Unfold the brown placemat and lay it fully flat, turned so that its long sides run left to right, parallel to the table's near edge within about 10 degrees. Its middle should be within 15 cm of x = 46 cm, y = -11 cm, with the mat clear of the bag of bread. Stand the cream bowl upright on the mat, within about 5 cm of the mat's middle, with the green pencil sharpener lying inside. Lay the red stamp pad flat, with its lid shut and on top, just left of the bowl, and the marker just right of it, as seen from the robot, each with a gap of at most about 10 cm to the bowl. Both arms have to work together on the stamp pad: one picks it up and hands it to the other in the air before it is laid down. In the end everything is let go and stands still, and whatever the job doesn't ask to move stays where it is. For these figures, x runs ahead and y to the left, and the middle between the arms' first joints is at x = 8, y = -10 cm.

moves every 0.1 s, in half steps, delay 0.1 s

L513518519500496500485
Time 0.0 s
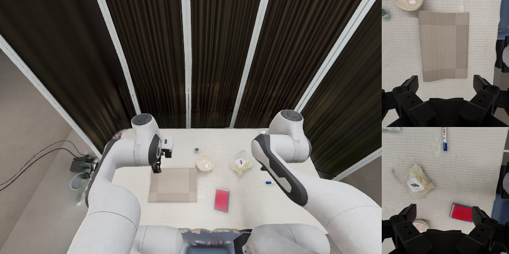C551 R577690353497600501500501400085e581607234 L454690349502600502501502400085e455608230

L526536540500492500485
L540554557500490500486
L540556553496490500500
L547566556494490499500
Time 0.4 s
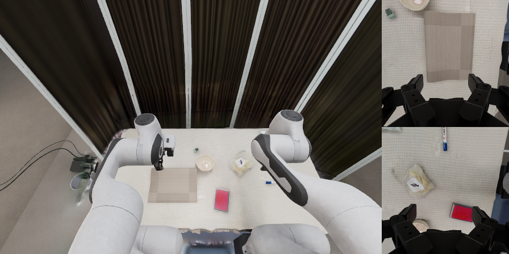C551 R577690353497600501500501400085e581607234 L456692354501600504503504400070e455606233

L549566561495488498500
L553566572495486498500
L546552560495488498500
L547554562495488498500
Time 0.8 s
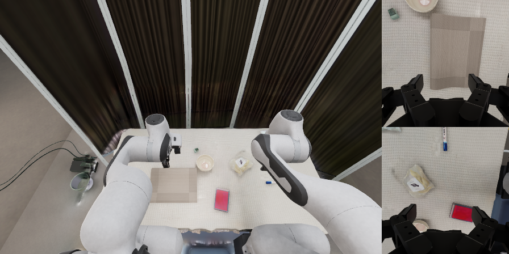C551 R577690353497600501500501400085e581607234 L462701361501600503508503400070e456602244

L548556565496488498500
L552562571497486497500
L546554558497488497500
L548558561495488498500
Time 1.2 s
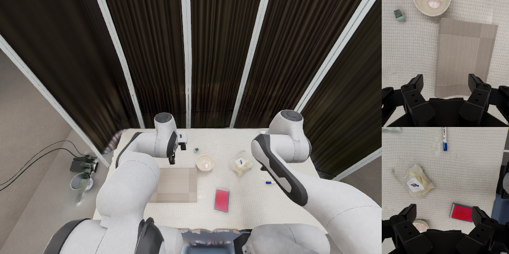C551 R577690353497600501500501400085e581607234 L467708369500600503512503401070e457600257

L549560563495486498500
L553564572496486498500
L546554560496488498500
L545558562496488498500
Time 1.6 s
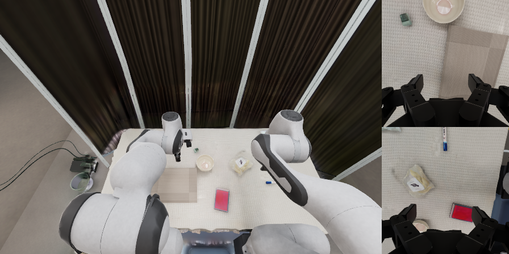C551 R577690353497600501500501400085e581607234 L473715377501600502518502402070e458599269

L543560565497488501500
L547564571497486501500
L539556561499490502500
L540560564497490501500
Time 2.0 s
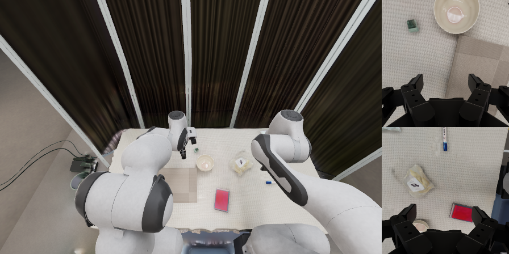C551 R577690353497600501500501400085e581607234 L478722384502600501523501403070e459601282

L541564566498490504500
L544568572498488504500
L539558561498490504500
L543560565497490501500
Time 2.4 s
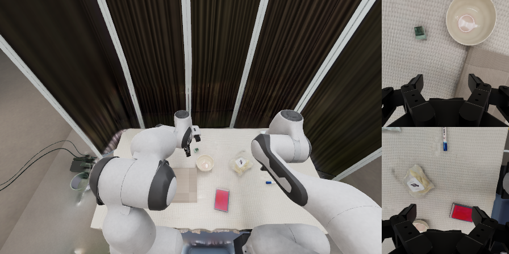C551 R577690353497600501500501400085e581607234 L484729392501600501528501404070e460604294

L544560568499490502500
L544560572499488502500
L538554563499490502500
L535548559499490502500
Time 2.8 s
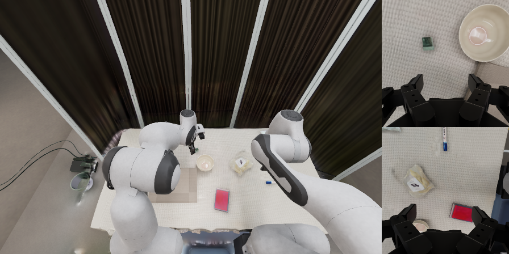C551 R577690353497600501500501400085e581607234 L490736400501600500533500405070e461609304

L530540555500492504500
L525532553500492504500
L524526545500494504500
L518524539498494504500
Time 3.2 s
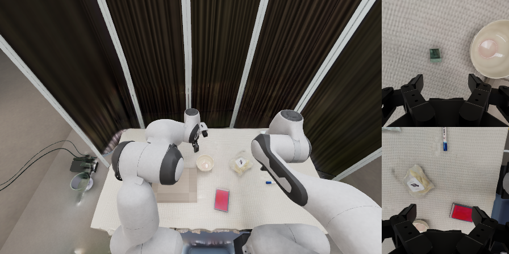C551 R577690353497600501500501400085e581607234 L494740407502600500536500407070e463613312

L513522530498494504500
L508520526498496504500
L507520523498496505500
L508518521498496505500
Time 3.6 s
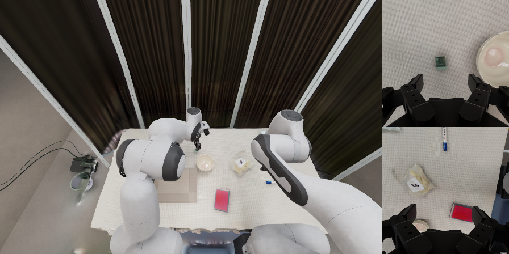C551 R577690353497600501500501400085e581607234 L497742411502600501538500407070e464616316

L509518519498496505500
L506516516498496505500
L501516512498498505500
L499514508498498505500
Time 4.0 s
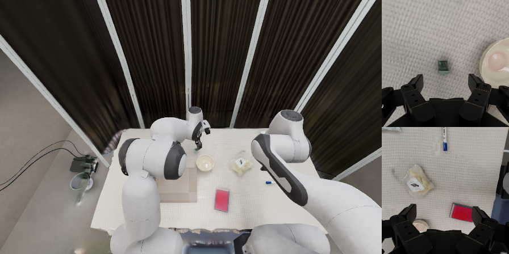C551 R577690353497600501500501400085e581607234 L498743413502600501539500408070e464618317

L498512505498498505500
L497510503498498505500
L497510503498498505500
L499510502
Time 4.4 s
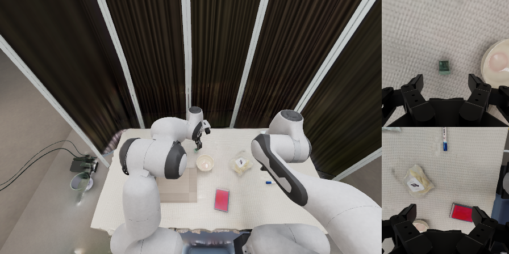C551 R577690353497600501500501400085e581607234 L498743414501600501539500408070e465618318

L501508503
L501504503
hold
hold
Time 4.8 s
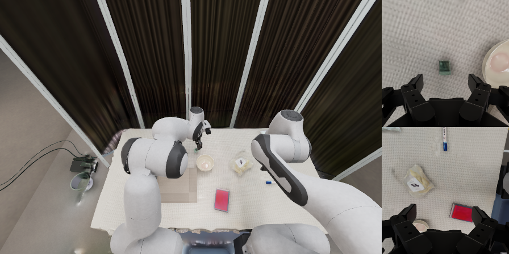C551 R577690353497600501500501400085e581607234 L498745414500600500539500408070e465619319

hold
hold
hold
hold
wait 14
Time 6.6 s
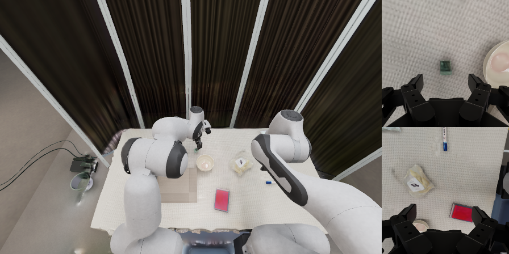C551 R577690353497600501500501400085e581607234 L498744414500600500540500408070e465619319

L500502496
hold
hold
hold
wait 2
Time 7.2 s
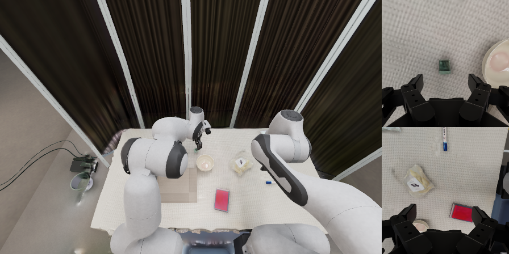C551 R577690353497600501500501400085e581607234 L498745414500600500540500408070e465619319

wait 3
L499530502501496498500
L497560503501494498500
L496582505501490498500
L497592507500492500500
L497590512500494500500
L500576515
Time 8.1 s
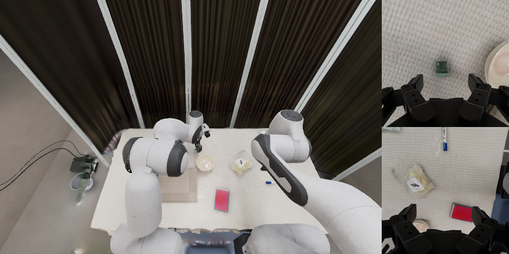C551 R577690353497600501500501400085e581607234 L497752412500600499542499409070e465621322

L501562518
L502546521502498501490
L502534521504498502490
L501524522503498503490
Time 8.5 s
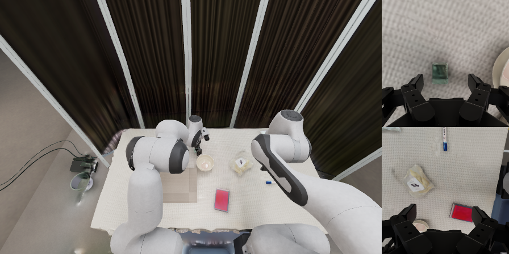C551 R577690353497600501500501400085e581607234 L497760411501600499542498409065e466625325

L501518522
L502516521501498503490
L504514521502498501490
L504516521502498501491
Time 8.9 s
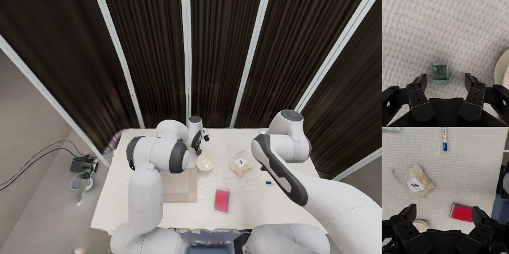C551 R577690353497600501500501400085e581607234 L497761411501600499542499409055e466626326

L503514519
L504514515
L503510508
L500504504
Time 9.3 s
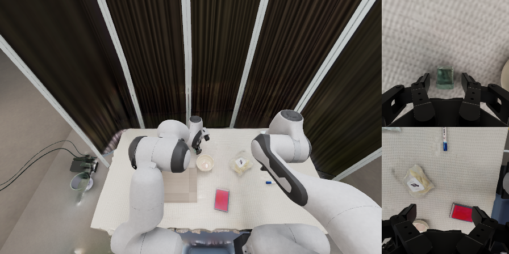C551 R577690353497600501500501400085e581607234 L497763414500600500543500410050e467627327

L500498500
L498494499
L497492497
L497494497
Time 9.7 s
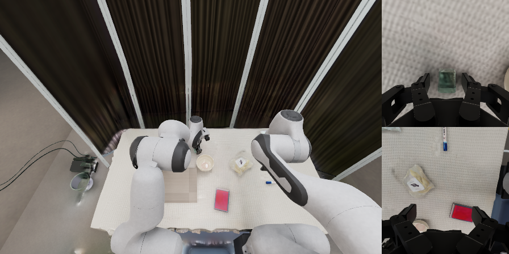C551 R577690353497600501500501400085e581607234 L498764415500600500543500410050e467628328

L498494495
L498494495500500500460
L498492495500500500460
L498492495500500500460
L498492495500500500465
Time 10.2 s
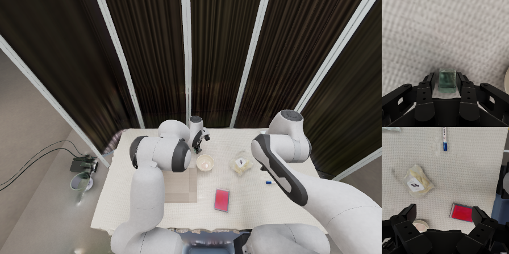C551 R577690353497600501500501400085e581607234 L498764415500600500543500410030e467628328

L498494495499500502474
L497496492499500502474
L497478492499500502474
L499458493
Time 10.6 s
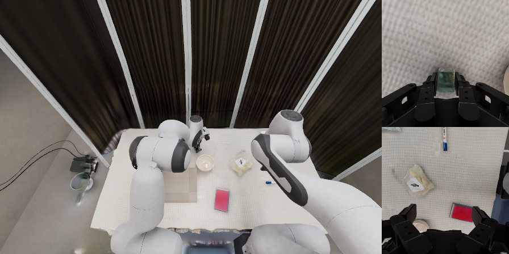C551 R577690353497600501500501400085e581607234 L498763415500600501543500410026e467627327

L498412495
L500372496
L507356484
L516356470
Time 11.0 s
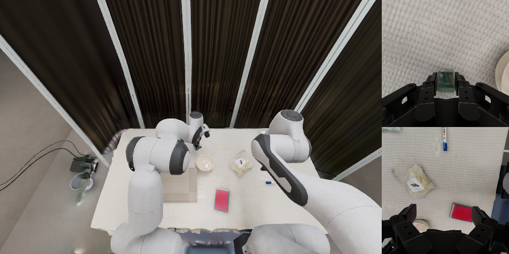C551 R577690353497600501500501400085e581607234 L497752415499600501543502410026e466623322

L530398441
L543444418495498496490
L546480411494498493490
L551502405494498493490
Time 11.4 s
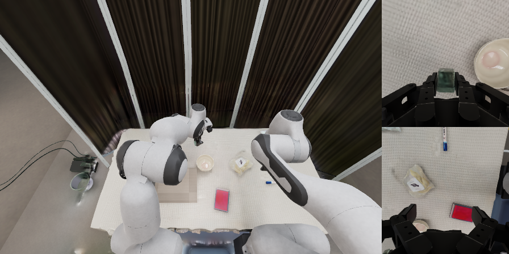C551 R577690353497600501500501400085e581607234 L499735410497600502543503410026e465614312

L553508405496498494490
L555504411498498495490
L555506411501498494490
L557508411501500494490
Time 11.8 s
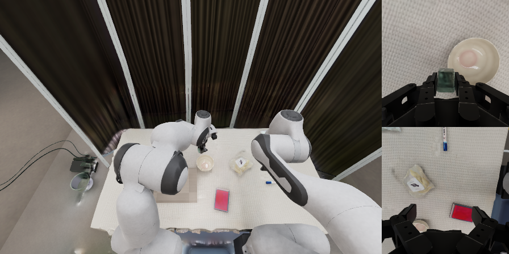C551 R577690353497600501500501400085e581607234 L506736396497600500543501409026e466610305

L545508428501498494490
L534534447501498494490
L525560468499498493490
L517556486499498493490
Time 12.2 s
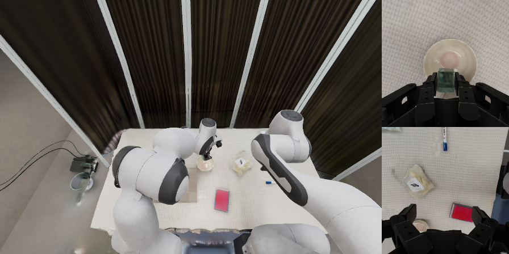C551 R577690353497600501500501400085e581607234 L511739385497600500542502409026e468608301

L515574496498498495490
L516586507
L517588512
L513586515
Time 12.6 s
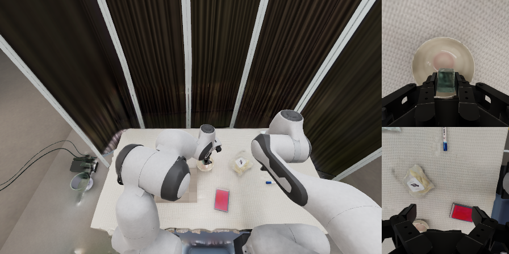C551 R577690353497600501500501400085e581607234 L511747382499600500543500410026e469609304

L513572515
L512556516
L513534519501500498517
L515520520503500499517
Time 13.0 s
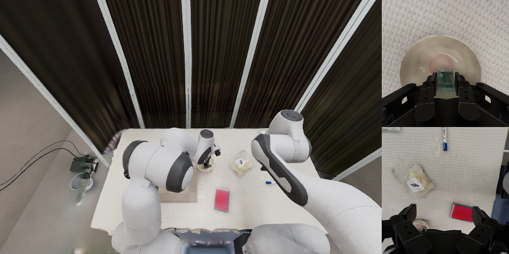C551 R577690353497600501500501400085e581607234 L511756381499600499543499410026e470613309

L514512522503500499517
L514508522503500499512
L513508521
L513506521
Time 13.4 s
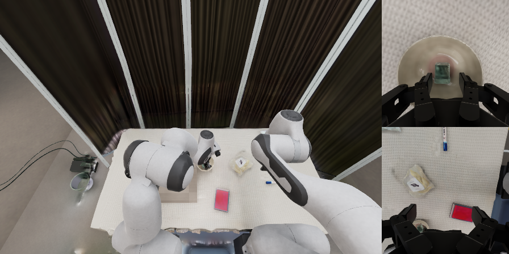C551 R577690353497600501500501400085e581607234 L512757382499600499543500410043e471613310

L512468518
L510432513
L499408522495500498500
L490390526489500495500
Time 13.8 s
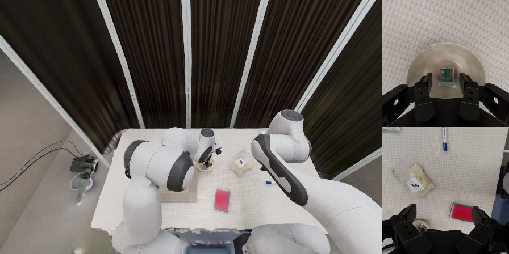C551 R577690353497600501500501400085e581607234 L513754385500600501543501410043e470613309

L484412532485500493500
L480444535484502491500
L483478529483504490500
L489500524483504488500
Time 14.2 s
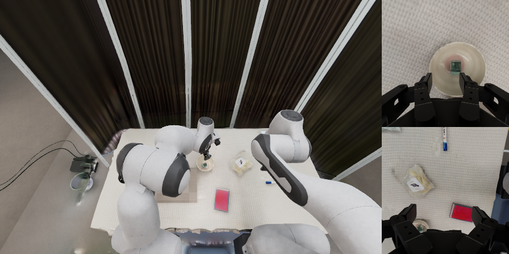C551 R577690353497600501500501400085e581607234 L509741391500600498545498411043e468610306

L498510519485504489500
L505512518485504489500
L509510515487504490500
L509506515487504490500
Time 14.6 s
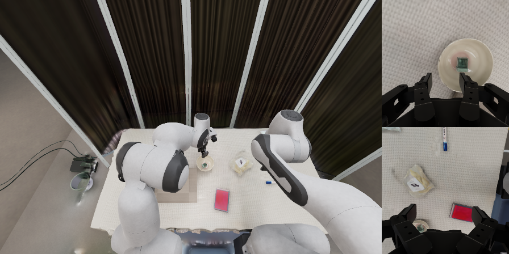C551 R577690353497600501500501400085e581607234 L506741394501600493545494411043e467612308

L509504515487504490500
L508502512490506489500
L509502509490506489500
L512502503491504490500
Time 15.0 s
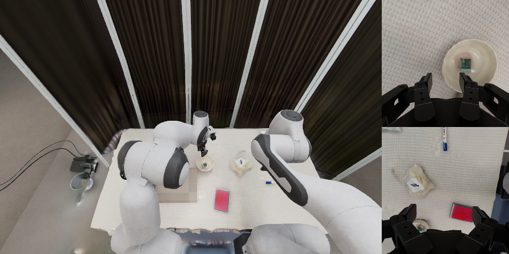C551 R577690353497600501500501400085e581607234 L506742396502600491545491411043e467613311

L514502498491504490500
L515500496493504490500
L515500496492504492500
L513500495492504492500
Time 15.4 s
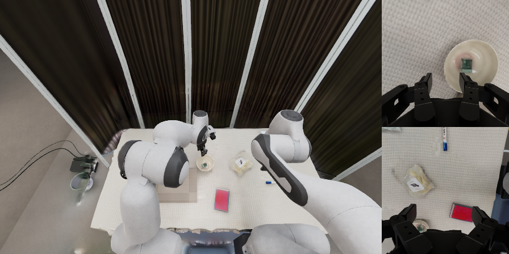C551 R577690353497600501500501400085e581607234 L506742397503599490545490411043e467614311

L510500498494504493500
L506502501496504494500
hold
hold
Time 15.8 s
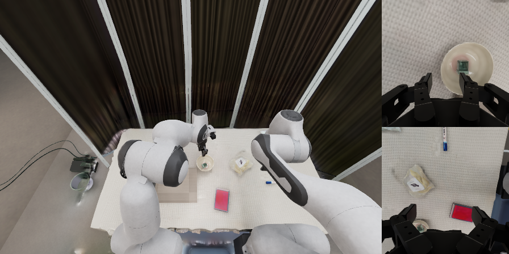C551 R577690353497600501500501400085e581607234 L507742396506599487543486411043e466614312

hold
hold
hold
hold
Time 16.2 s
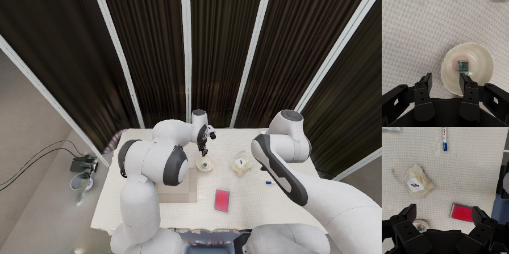C551 R577690353497600501500501400085e581607234 L507742397506599487542485410043e466614313

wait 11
L496524500
L492552503
L492568503
L496578505
L498572504
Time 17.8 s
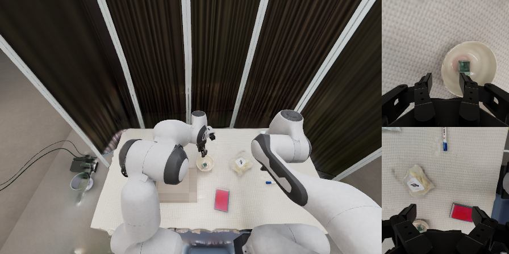C551 R577690353497600501500501400085e581607234 L507746396506599486543485411043e466616314

L502560505
L501540507504502502490
L500524509505502502490
L500514509505502502490
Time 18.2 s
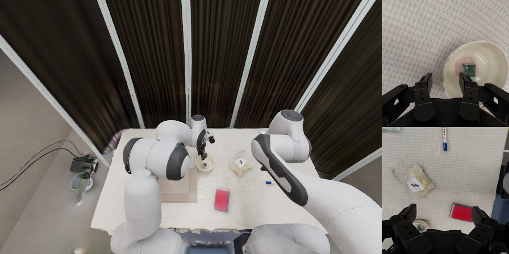C551 R577690353497600501500501400085e581607234 L507753396507599485543484411039e467619318

L500510511
L499510508504502502490
L499510508504502502490
L497510507504502502490
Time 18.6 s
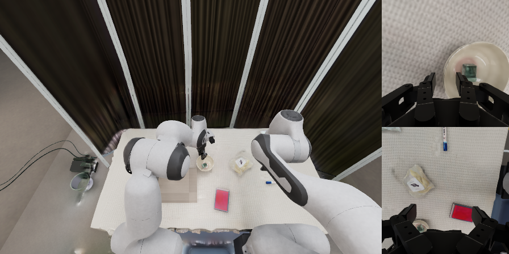C551 R577690353497600501500501400085e581607234 L507753396507599486543484411028e467619318

L498510505
L498508504502502501477
L500504500502500501477
L500500500500500500478
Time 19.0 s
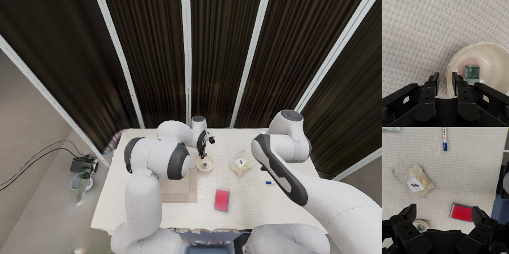C551 R577690353497600501500501400085e581607234 L507755397506599487543486411015e467619319

L498498499500500500493
L498498499
hold
L498492499
L498486499
L496456498
L496426498
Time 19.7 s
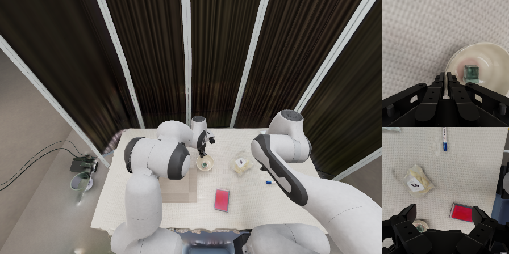C551 R577690353497600501500501400085e581607234 L507754397506599488542486411004e467619319

L495414498
L470406498
L446410498
L447434496
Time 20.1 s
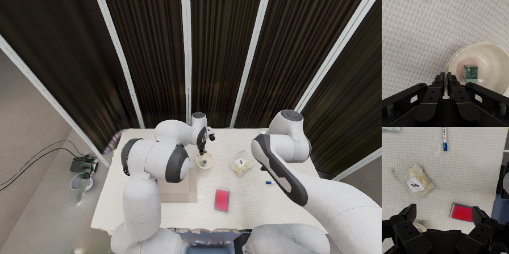C551 R577690353497600501500501400085e581607234 L506746398506599489542487410004e466616315

R474512504 L434454497
R446526509 L426472493
R420538513 L419480490
R425540511 L436482487
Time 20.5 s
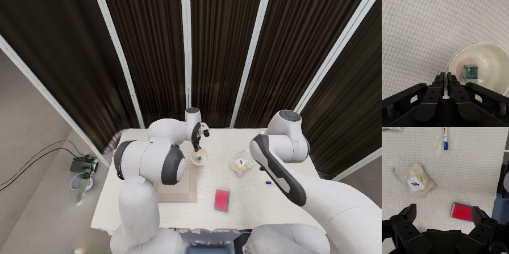C551 R575691354497600502501502400085e581607234 L496741401505599489543488410004e463614312

R420546513 L434480486
R419550514 L431476487
R409552517 L424472488
R426546513 L438472486
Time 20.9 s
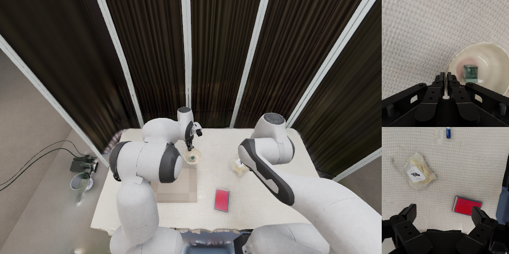C551 R564696355498600502501502400085e581606237 L485741402504599489543488410004e461613312

R423546512 L436472487
R420548513497500501500 L435474489
R410550515 L426474489
R424542512 L442476487
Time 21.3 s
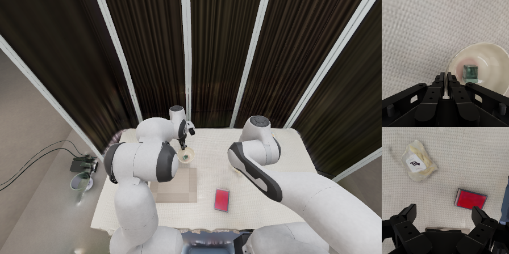C551 R554701357498600502501502400085e580604243 L474740404504599489543488410004e458613311

R419544514 L438474488
R416544517 L437474489
R406546519 L429472492
R420538517 L444474493
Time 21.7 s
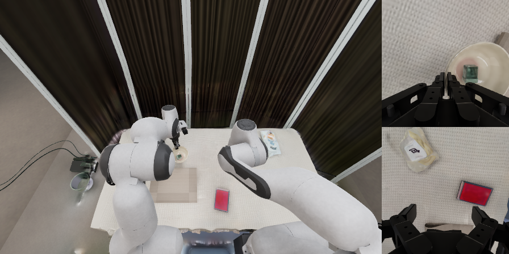C551 R544707358499600503502503400085e578602249 L463739404504599489543488410004e455612311

R416540517495502502500 L441472496
R413542518495502502500 L437472498
R403546520 L429472501
R418540516 L445474500
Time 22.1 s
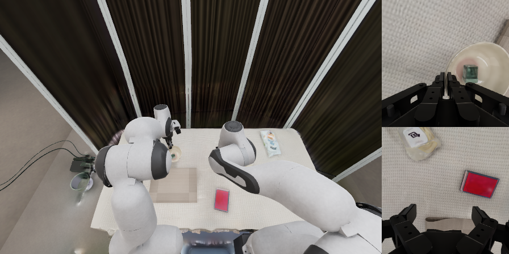C551 R533711360499600503502503400085e576600257 L453738405504599489543488410004e452612311

R417544515 L440476502
R416546517 L439476504
R408548520 L431478507
R422540518 L445480506
